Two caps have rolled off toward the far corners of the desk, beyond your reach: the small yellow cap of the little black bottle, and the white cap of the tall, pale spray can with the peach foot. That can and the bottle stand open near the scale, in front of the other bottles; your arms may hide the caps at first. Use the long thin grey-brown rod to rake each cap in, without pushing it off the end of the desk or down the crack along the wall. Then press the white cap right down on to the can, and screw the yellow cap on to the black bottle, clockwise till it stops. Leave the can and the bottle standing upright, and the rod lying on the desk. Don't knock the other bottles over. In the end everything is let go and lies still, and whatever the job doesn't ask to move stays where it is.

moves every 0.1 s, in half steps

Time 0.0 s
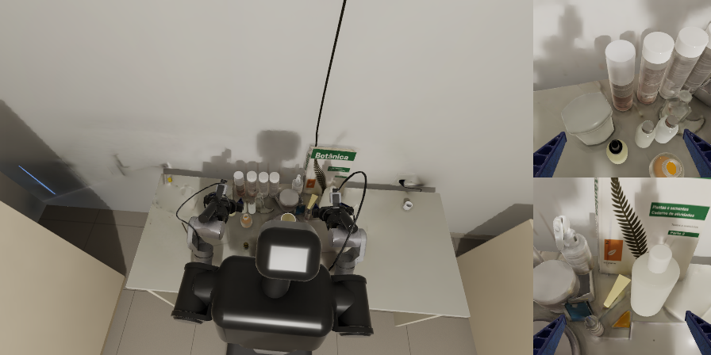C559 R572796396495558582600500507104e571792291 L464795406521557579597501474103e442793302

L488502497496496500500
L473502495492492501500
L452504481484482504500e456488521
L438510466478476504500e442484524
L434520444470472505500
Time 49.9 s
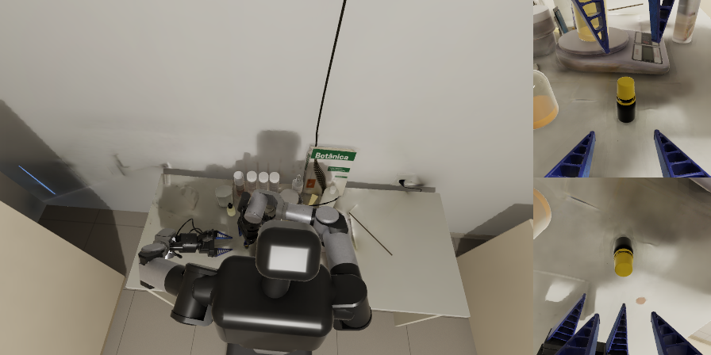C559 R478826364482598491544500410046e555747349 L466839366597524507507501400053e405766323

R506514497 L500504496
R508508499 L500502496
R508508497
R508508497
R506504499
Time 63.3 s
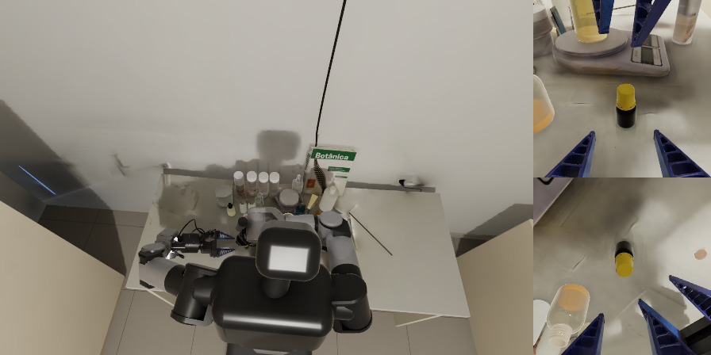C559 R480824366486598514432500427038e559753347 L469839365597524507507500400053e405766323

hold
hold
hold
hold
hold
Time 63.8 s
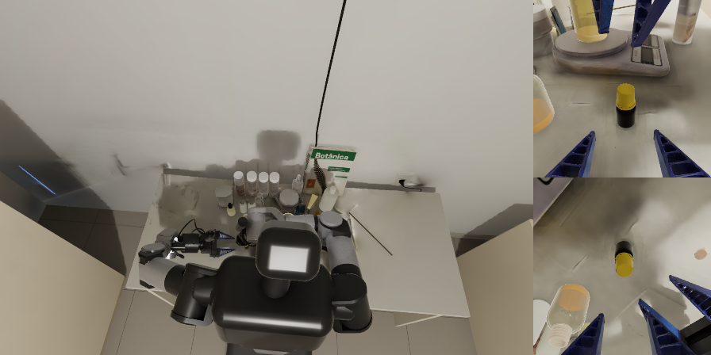C559 R480824366486598514432500427038e559753347 L469839365597524507507500400053e405766323

hold
hold
hold
hold
hold
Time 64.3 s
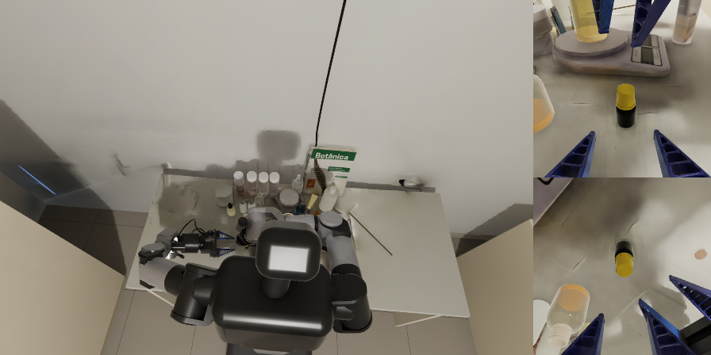C559 R480824366486598514432500427038e559753347 L469839365597524507507500400053e405766323

done
